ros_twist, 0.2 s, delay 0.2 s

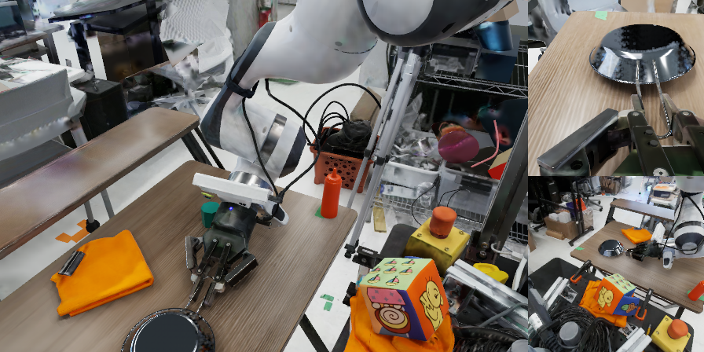R 556 63 21, -15 89 -43, 99 17 0, 22. Camera 225 402 563, 44 -71 -55, -85 -53 0

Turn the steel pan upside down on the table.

twist: {linear: {x: 0.000, y: 0.000, z: 0.000}, angular: {x: 0.00, y: 0.00, z: 0.00}}
gripper: {position: 0.000}
